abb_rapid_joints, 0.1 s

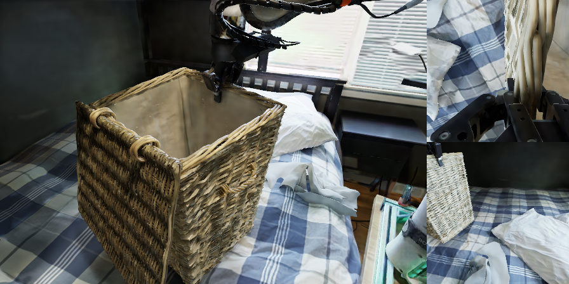R joints -7 -1 23 -102 -10 108 28, 583 123 489, 16 -12 -98, 18 98 -9, 20. Camera 229 665 734, 49 -70 -52, -82 -58 1
MoveAbsJ [-7.0,-1.1,22.6,-101.9,-10.4,108.2,27.6], vmax, fine, tool0;
g_MoveTo 20.2;

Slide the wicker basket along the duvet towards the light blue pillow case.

MoveAbsJ [-9.3,-7.5,19.2,-105.4,-8.0,108.0,20.3], vmax, fine, tool0;
g_MoveTo 0.0;
